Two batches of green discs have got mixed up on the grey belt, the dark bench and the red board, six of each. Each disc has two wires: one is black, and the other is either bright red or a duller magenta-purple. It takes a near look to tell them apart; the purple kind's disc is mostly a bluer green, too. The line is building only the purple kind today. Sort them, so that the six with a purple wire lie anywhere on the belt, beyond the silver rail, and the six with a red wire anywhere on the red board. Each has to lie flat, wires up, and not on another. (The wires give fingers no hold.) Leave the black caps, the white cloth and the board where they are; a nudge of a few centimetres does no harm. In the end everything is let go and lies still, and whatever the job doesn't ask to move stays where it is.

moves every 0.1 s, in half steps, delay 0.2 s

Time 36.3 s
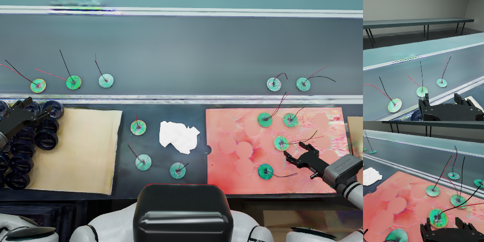C577 R605698267466572561587500549064e589646188 L395666298532557575592499461065e402647208

hold
R491506485500496500500e495498490
R468516445498484498500e487494467
R442524401496472498500e476486444
R426524380498468502500e469480433
R429516390500472504500e467480439
R450506426500484504500e475486458
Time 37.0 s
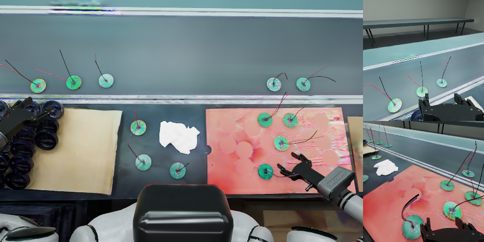C577 R595701250457573553576499565064e586644181 L395666298532557575592499461065e402647208

R476502470e488494481
R494500496
hold
hold
hold
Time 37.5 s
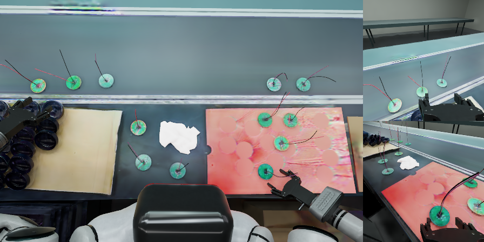C577 R588702241452572549572500570064e582642175 L395666298532557575592499461065e402647208

R496514506
R491528511
R487532513
R487526515
R485518517
R480512518
R480506518
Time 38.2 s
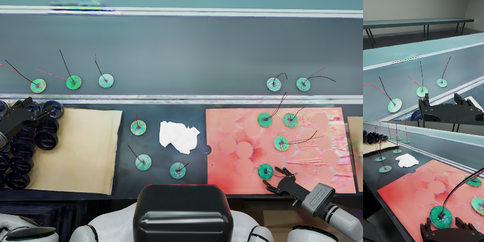C577 R586708244452572549572500570064e581644176 L395666298532557575592499461065e402647208

R482504519
R491502511502500500468
R496502504502500500468
R500502500500500500478
R500502500500500500478
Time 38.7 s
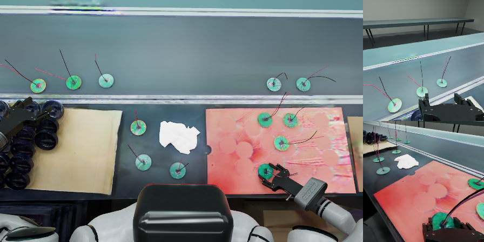C577 R583709247452572550571499570055e579646177 L395666298532557575592499461065e402647208

R500502500500500500478
R498488504
R498476506
R491456515
R488446521
R479436536
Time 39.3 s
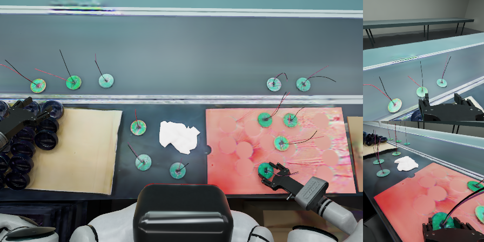C577 R581703249452572550572500569055e579646177 L395666298532557575592499461065e402647208

R474432544
R481456531
R495488508
hold
hold
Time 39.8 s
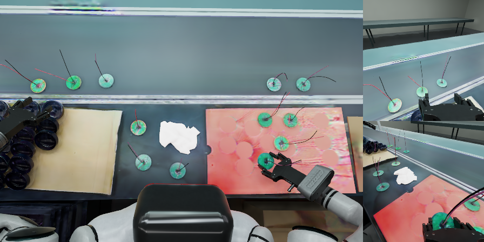C577 R577693256452572550572500570055e582645179 L395666298532557575592499461065e402647208

hold
R500502506498500502490e504502504
R493506532498502504490e510506519
R483514565499502508490e517514539
R470520596499502510490e523518558
R456522619497502512490e528520577
R443522634497502510490e526518594
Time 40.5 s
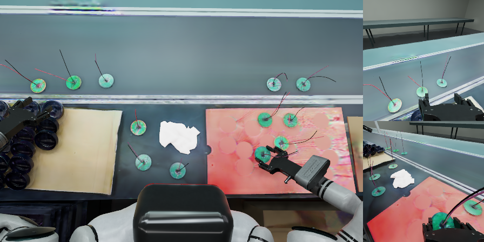C577 R574696267449570550573505568055e584647187 L395666298532557575592499461065e402647208

R430522643497500508490e523514606
R418520646498498504490e519508616
R412514643498496498490e512500621
R409508637501496492490e502492623
R411500627503496490490e495484616
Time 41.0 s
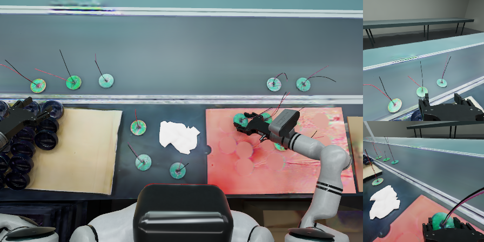C577 R555703301445569546573513567055e589650211 L395666298532557575592499461065e402647208

R416492614507494489490e489478605
R426486600511496487490e487476591
R437484583511496489490e484476573
R455484561509496491490e485480555
R475488536506498495490e491488531
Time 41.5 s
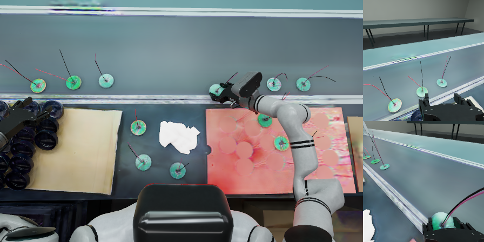C577 R535702328450572548572504569055e587646235 L395666298532557575592499461065e402647208

R489494515e497494512
R500500504
hold
hold
hold
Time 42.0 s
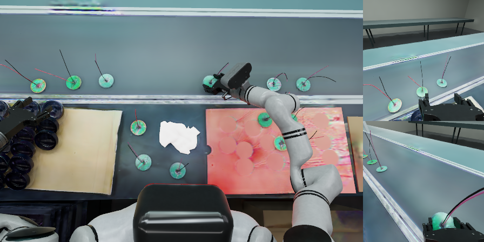C577 R532701332451572550571500570055e585644241 L395666298532557575592499461065e402647208

hold
R495520508
R491540515
R485542511
R485530507
R490522503
R492516501
R494510500
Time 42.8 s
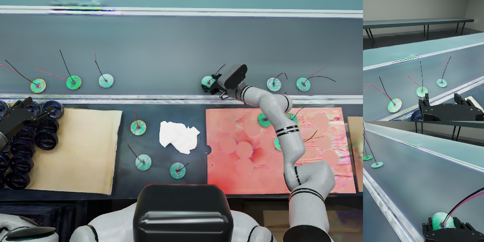C577 R531709335452572550572499570055e582645242 L395666298532557575592499461065e402647208

R494508500
R496506500500500500514
R496502500500500500510
R496502498500500500508
R496500500
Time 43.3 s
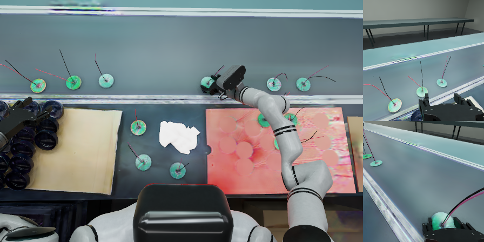C577 R531711335452572550572499570062e581645243 L395666298532557575592499461065e402647208

R496500500
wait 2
R494484496
R491466493
R479448482
R470438471
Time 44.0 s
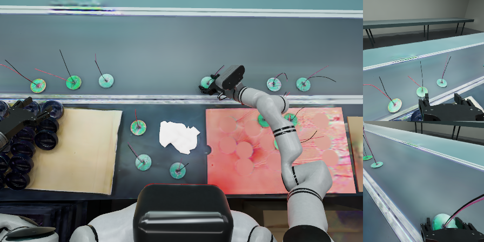C577 R529707335451572550572500570064e581646242 L395666298532557575592499461065e402647208

R480462480
R500492494
R508504497
R504502498
R504502498
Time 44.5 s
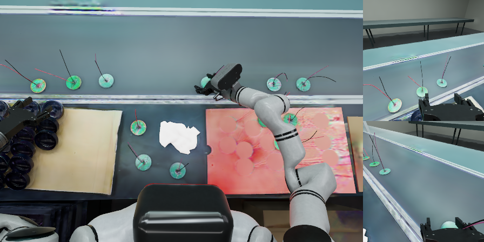C577 R525700331452572550572500570064e583645241 L395666298532557575592499461065e402647208

R504502500
hold
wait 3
R469500487500492502500e496500506
R391502453500470502500e480498518
R303504402500446502500e463498533
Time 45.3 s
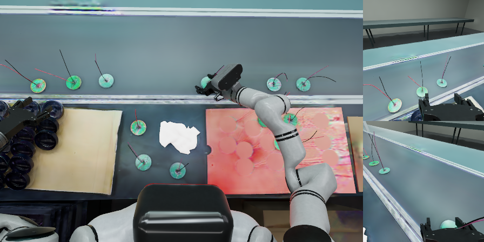C577 R524700330451572549570499571064e582645242 L395666298532557575592499461065e402647208

R257504350502428504500e449498540
R274506319502426504500e447496538
R332508326500438502500e451494532
R399504379500458500500e466496521
R460498453500484500500e483498511
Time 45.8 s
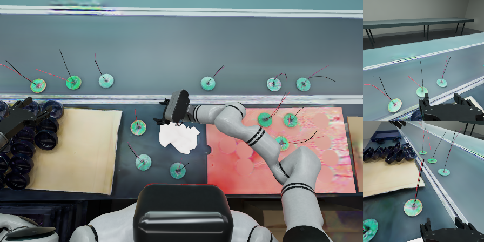C577 R475704293432572515522500598064e574644248 L395666298532557575592499461065e402647208

R489498491
R496498498
R496498498
R496498498
hold
